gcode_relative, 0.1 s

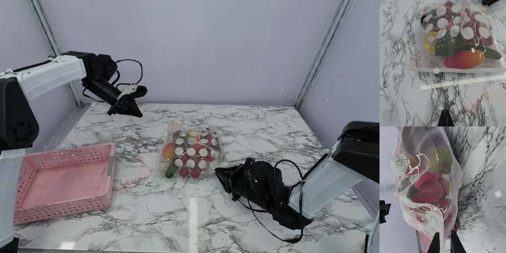R 290 -104 53, 73 58 -36, -27 -23 -93, 12. L 446 178 171, 1 -70 -72, -99 11 -12, 0. Camera -89 2 574, 76 -1 -65, 0 -100 2

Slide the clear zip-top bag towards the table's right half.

T1 G91 G1 X0.0 Y-0.2 Z-0.5 A0.0 B0.0 C0.0 S0.0
T2 G91 G1 X1.6 Y-0.8 Z-1.4 A-0.1 B-0.2 C0.4 S0.0
